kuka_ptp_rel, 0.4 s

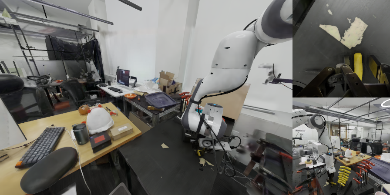R joints 11 58 -1 -121 86 180 -25, 414 -18 20, 0 0 -100, 79 61 0, 34. Camera 323 526 565, 70 -62 -36, -66 -75 1

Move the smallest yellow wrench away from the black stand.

PTP_REL {A1 0.23, A2 0.05, A3 -0.14, A4 0.05, A5 0.14, A6 -0.12, A7 0.01}
GRIP(34.0)
